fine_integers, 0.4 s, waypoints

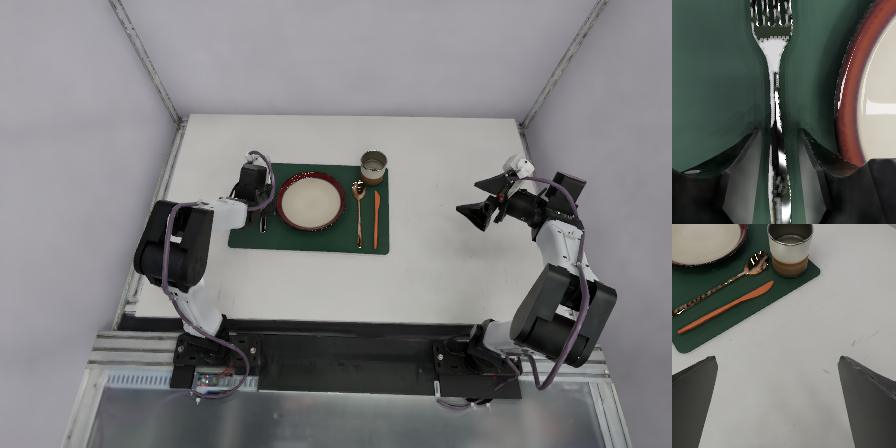R 337 -287 195, 60 78 -19, 79 -61 -2, 86. L 403 242 25, 69 2 -72, 2 -100 -1, 24. Camera -166 15 950, 49 2 -87, 3 -100 -1
33656,-28668,19463,-18572,-8957,-15141,8565,40290,24239,2492,-28966,-289,-11695,2375

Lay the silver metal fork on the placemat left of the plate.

33663,-28634,19570,-18551,-8954,-15143,8660,38949,20497,13212,-28975,-237,-12017,4401
